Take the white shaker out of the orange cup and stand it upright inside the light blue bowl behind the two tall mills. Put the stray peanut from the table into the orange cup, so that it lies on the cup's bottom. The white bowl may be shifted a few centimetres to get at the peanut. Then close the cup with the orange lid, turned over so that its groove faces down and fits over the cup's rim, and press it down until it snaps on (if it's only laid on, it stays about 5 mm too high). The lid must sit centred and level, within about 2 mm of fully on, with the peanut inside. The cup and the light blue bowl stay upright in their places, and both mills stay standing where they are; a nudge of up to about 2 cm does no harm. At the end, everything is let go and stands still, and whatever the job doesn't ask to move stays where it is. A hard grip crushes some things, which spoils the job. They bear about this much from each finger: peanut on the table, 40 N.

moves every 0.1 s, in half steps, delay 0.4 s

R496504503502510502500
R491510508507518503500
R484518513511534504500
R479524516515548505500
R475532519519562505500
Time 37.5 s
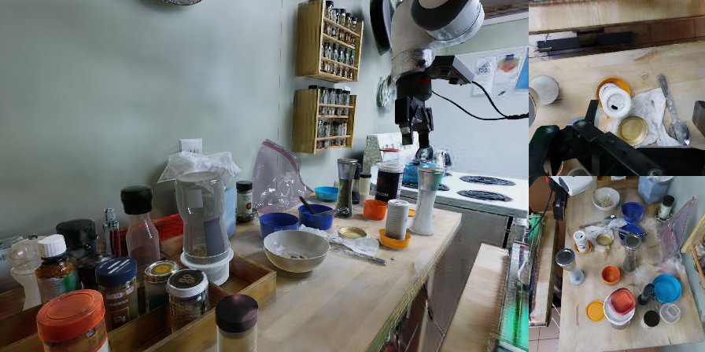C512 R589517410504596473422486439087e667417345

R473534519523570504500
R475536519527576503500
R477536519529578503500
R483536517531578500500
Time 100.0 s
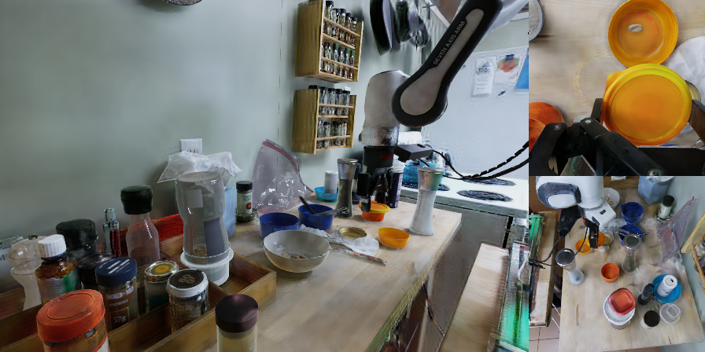C512 R575560427501600499425500434079e639412378

R537520456
R553532437
R558538428
R543544445501502506490
R526548465501502508490
R512534486503502506490
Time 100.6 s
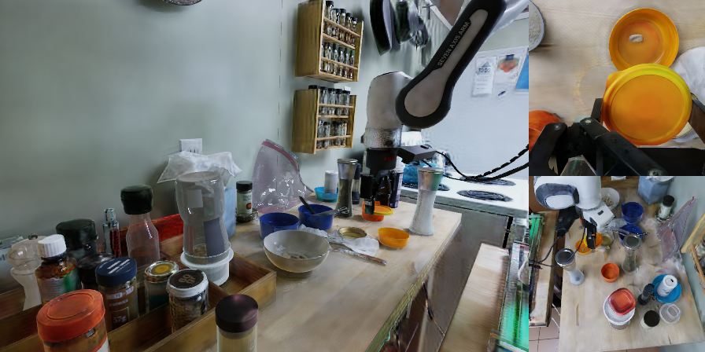C512 R578561424503600499425501433079e640412377

R504524499
R500516508
R498512511
R496512511
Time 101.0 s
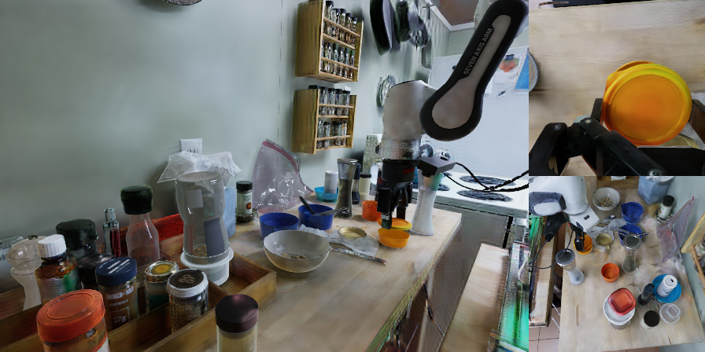C512 R584567415502600498426500433079e642411377

R500512508
R501510504
R500506502
hold
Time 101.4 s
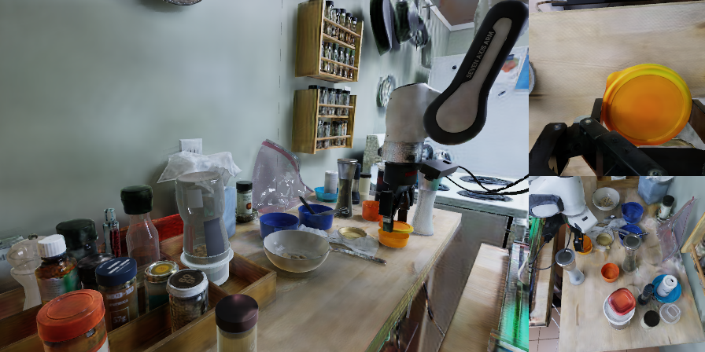C512 R585568415501600498426500433079e641412377

hold
R498496500
R498496500
R498496500
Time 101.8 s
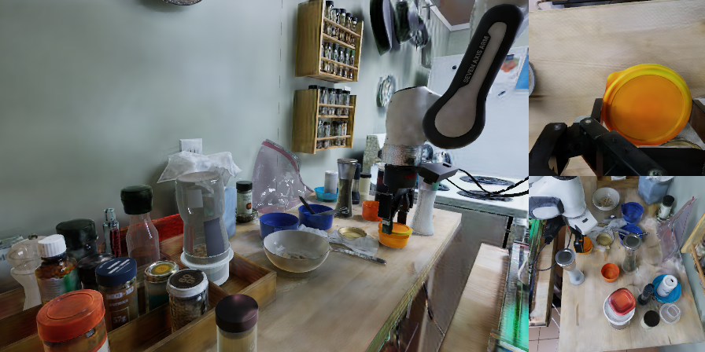C512 R585570416501600499425500434079e638412378

R498496500
R498496500
R498496500
R498496500
R498496500
hold
R500500500
R500504500
R500508500
R500512500
R500514500
R500518500
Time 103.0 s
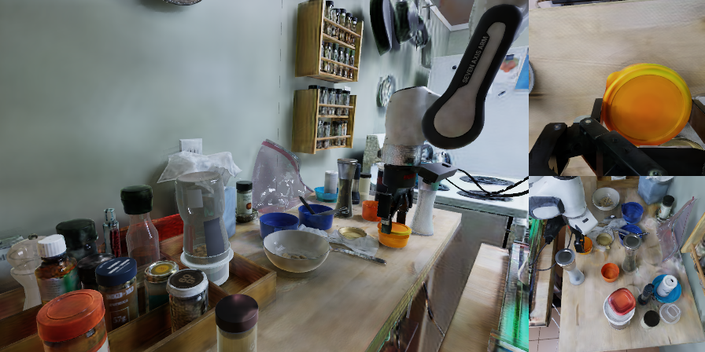C512 R584570416501600499425500434079e638412378

R500522500
R502526500
R502526500
R504526501
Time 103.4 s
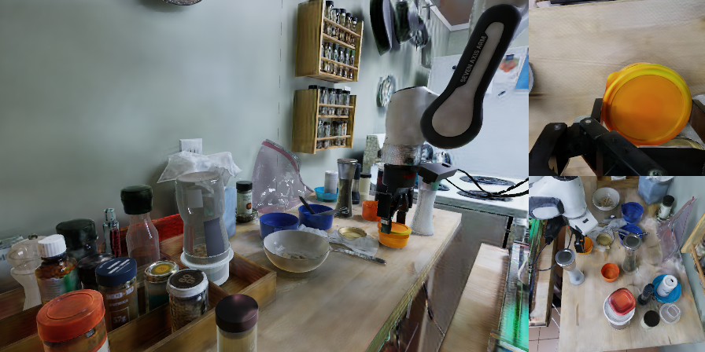C512 R584570416500600499424500435079e638412378

R504522501
R503518504
R503516504
R503514504
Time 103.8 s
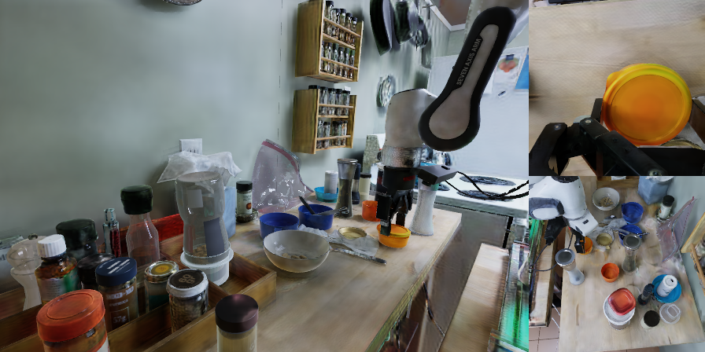C512 R584571416500600499424499435079e636412378

R503512504
R503512504
R503512504
R503510504
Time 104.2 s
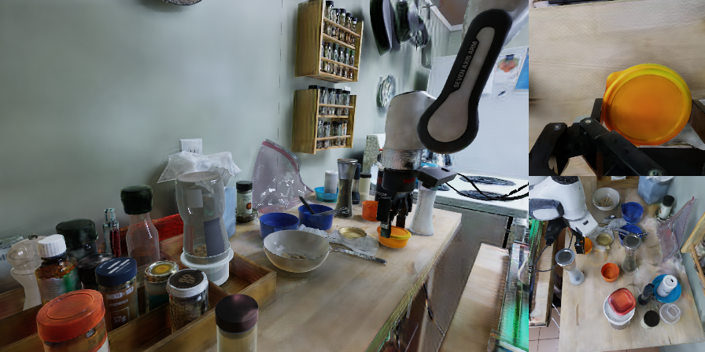C512 R584572415500600499424499435079e634412379

R503508504
R501504504
hold
hold
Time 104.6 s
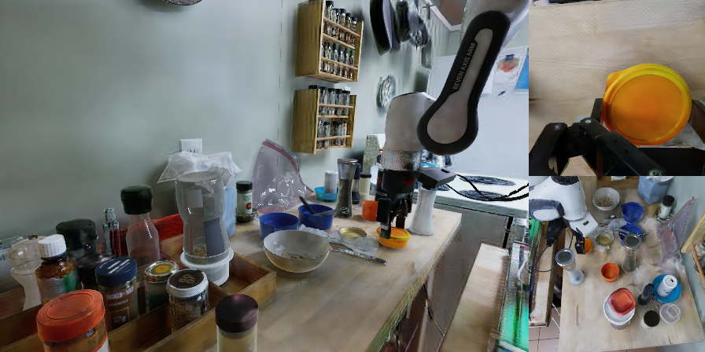C512 R584573416500600499425500434079e632413379

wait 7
R504494499
R504486499
R504480499
R504472499
R504472499
R503474495
R499474494
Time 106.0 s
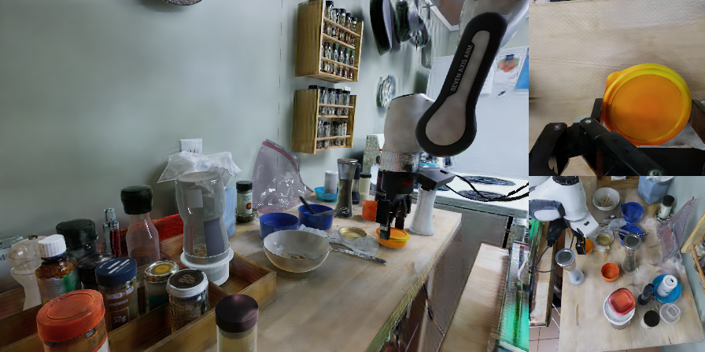C512 R584574416501600499426500433079e631413379

R499476492
R499476492
R499476492
R497476493
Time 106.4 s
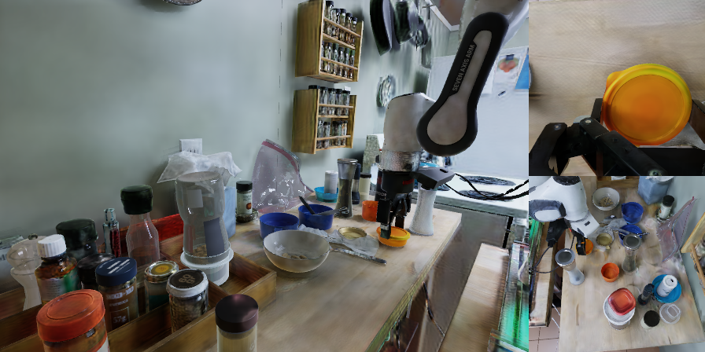C512 R584573417502600500426501433079e632413379

R493480495
R495486495
R497494494
R501500494
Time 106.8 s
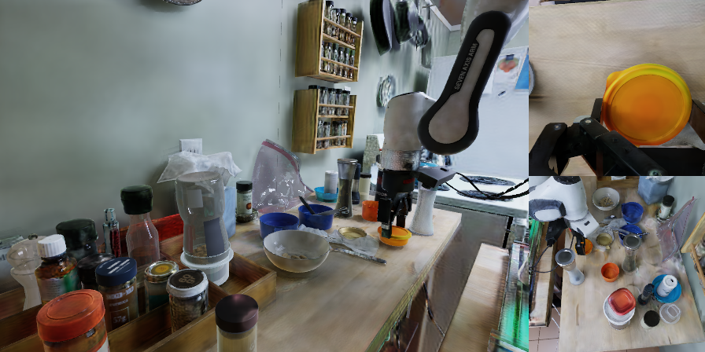C512 R585572417503600499426501433079e634412379

R503504495
R502504498
R500504500
hold
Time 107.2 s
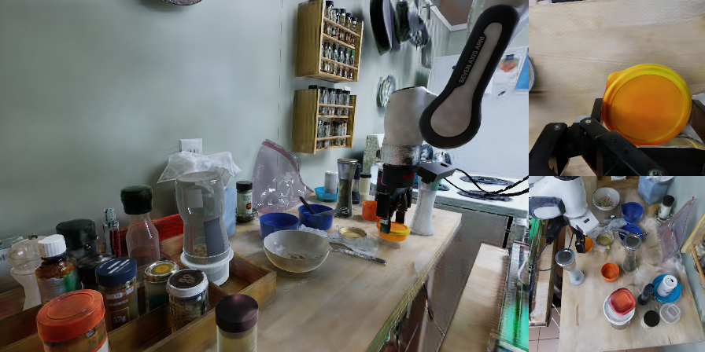C512 R584570416501600499425500434079e638412378

R498502502
R498502502
R498502502
R498502502
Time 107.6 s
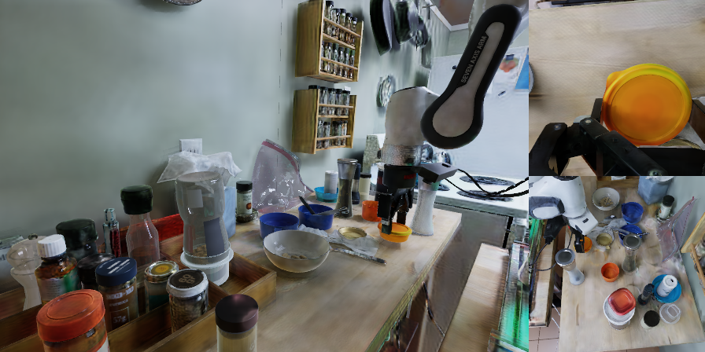C512 R584570416501600499425500434079e638412378

R498502502
R498502502
R498502502
R498508502
R498512502
R498516502
R500518502
R498520500
R498520500
R496516499
R498512500
R498508502
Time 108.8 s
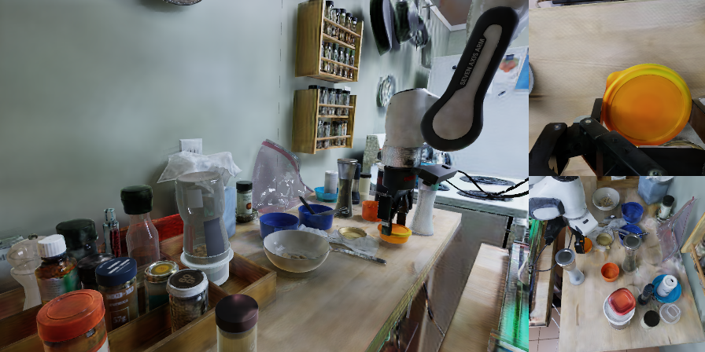C512 R585571416501600499425501434079e636412378

R496506503
R496504503498496502514
R496504503498496502508
R499504504500496502508
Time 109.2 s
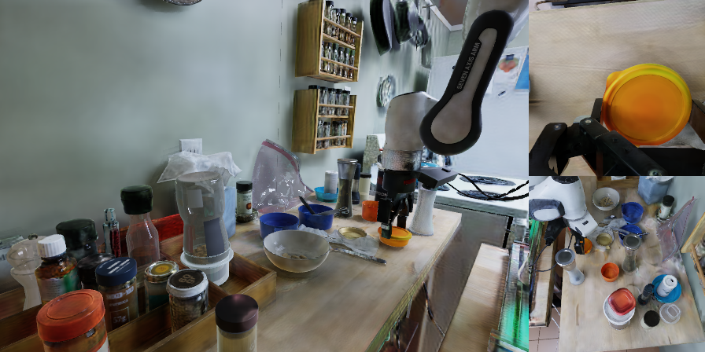C512 R585573416502600499424501435079e633412379

R499502504
R501502504
hold
hold
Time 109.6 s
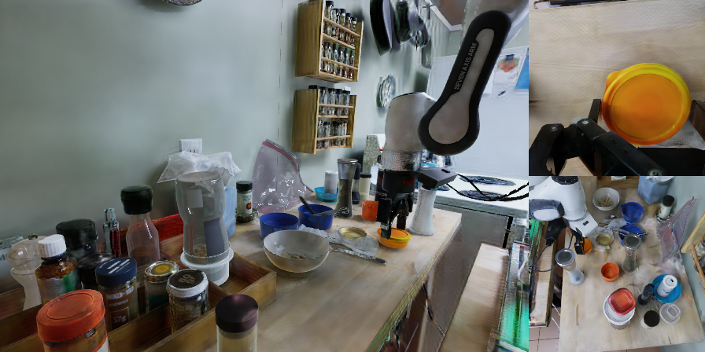C512 R584573415501600499425500434085e633412379

hold
hold
hold
hold
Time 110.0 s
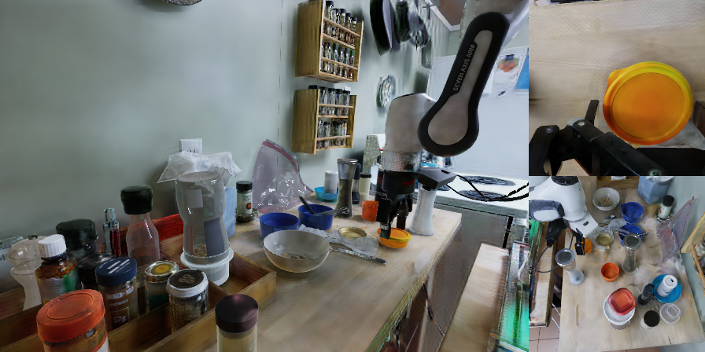C512 R584573416501600499425500434087e632413379

R498472500
R498446500
R496410503
R495380505
R489358508
R488346512
R492354514
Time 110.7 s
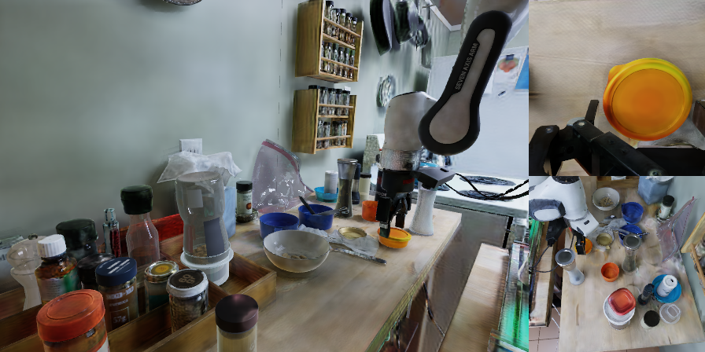C512 R584572416501600500426501432087e635412378

R498366513502506500500
R506408509504506497500
R513444504504506497500
R516472499503506495500
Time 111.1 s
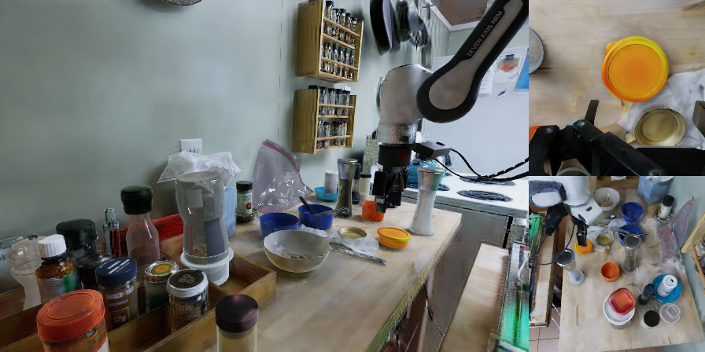C512 R580555418500600498427499432087e653412372

R518486499503506493500
R518490499503506493500
R518490501503506493500
R514490501503506495500
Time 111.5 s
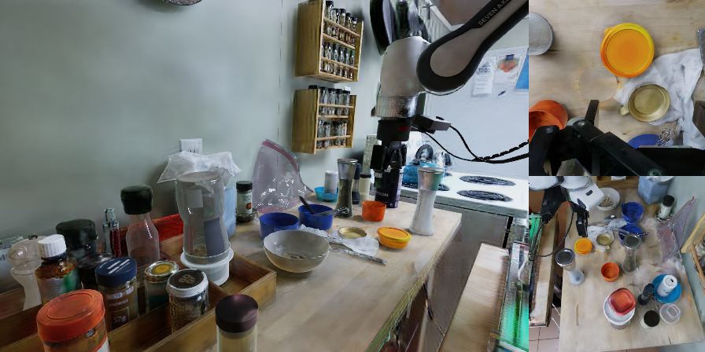C512 R578542420498600498427497432087e665414367

R511492504
R505494503
R502498502
hold
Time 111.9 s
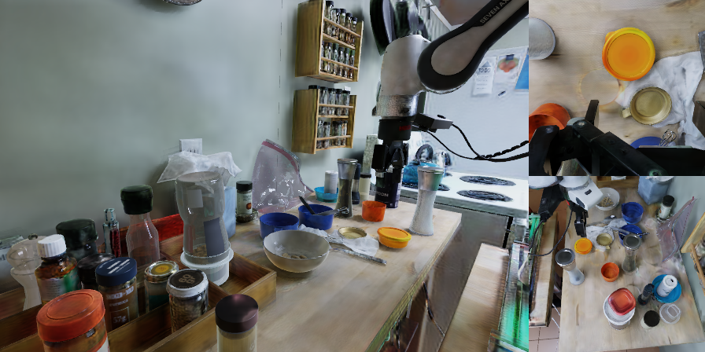C512 R580542419500600498426498433087e665414367

hold
hold
hold
hold
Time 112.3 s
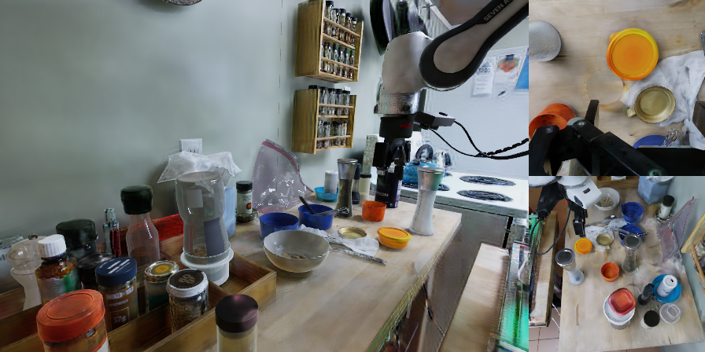C512 R580540420501600499425500434087e667414365

hold
hold
hold
hold
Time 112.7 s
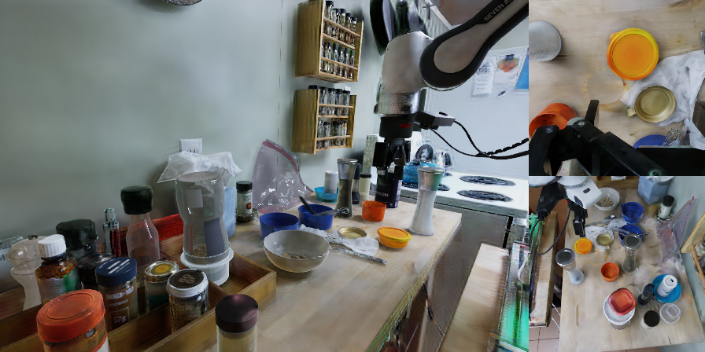C512 R580540420501600499425500434087e667414365

hold
hold
hold
hold
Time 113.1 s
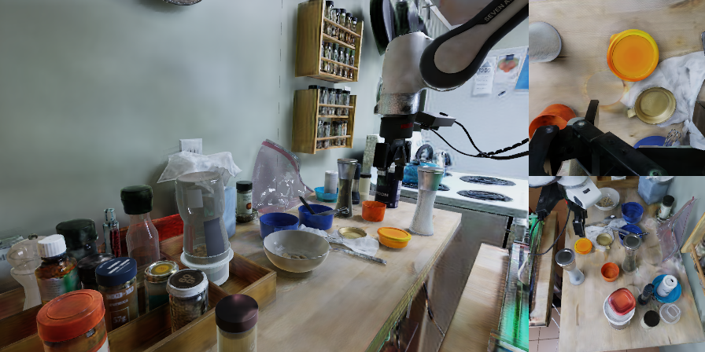C512 R581541420501600499425500434087e667414365

hold
hold
hold
hold
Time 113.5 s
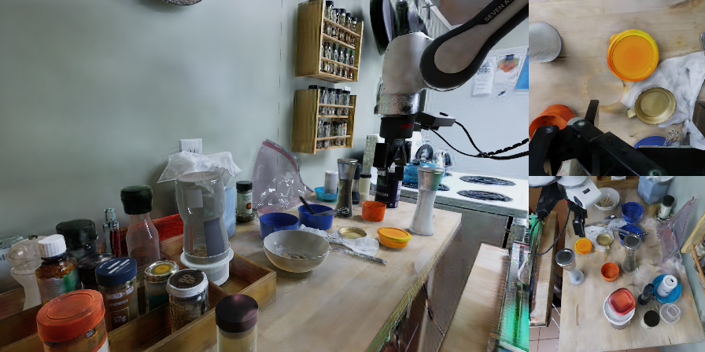C512 R581541420501600499425500434087e667414365

done
